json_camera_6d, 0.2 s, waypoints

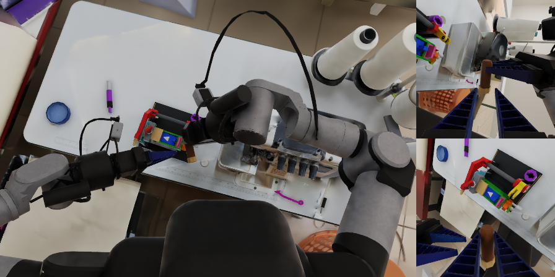R -50 7 947, -54 16 83, 82 -12 55, 22. L -96 40 925, 88 -24 41, 34 -26 -90, 31. Camera 1159, 0 -18 -98
{"right": {"position": [-0.050, 0.007, 0.947], "rotation": [-0.187, -0.980, 0.062, 0.823, -0.122, 0.554], "gripper": 0.022}, "left": {"position": [-0.096, 0.040, 0.925], "rotation": [-0.328, -0.933, 0.148, 0.343, -0.263, -0.902], "gripper": 0.031}}

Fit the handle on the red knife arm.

{"right": {"position": [-0.051, 0.011, 0.946], "rotation": [-0.333, -0.943, -0.006, 0.784, -0.281, 0.554], "gripper": 0.000}, "left": {"position": [-0.098, 0.033, 0.928], "rotation": [-0.212, -0.959, 0.189, 0.369, -0.258, -0.893], "gripper": 0.031}}
